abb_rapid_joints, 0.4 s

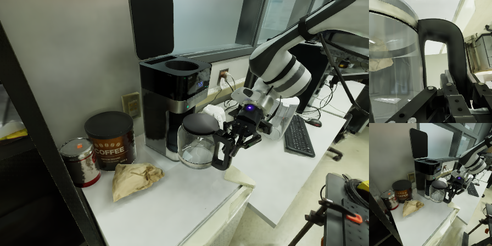R joints 1 19 -13 -125 65 111 -132, 531 88 292, 4 82 -57, -99 13 11, 19. Camera 419 514 658, 46 -69 -55, -80 -59 7
MoveAbsJ [1.3,19.2,-12.8,-124.6,64.8,110.7,-131.8], vmax, fine, tool0;
g_MoveTo 18.7;

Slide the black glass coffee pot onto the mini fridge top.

MoveAbsJ [0.6,26.4,-11.9,-118.0,52.3,101.0,-140.8], vmax, fine, tool0;
g_MoveTo 0.0;
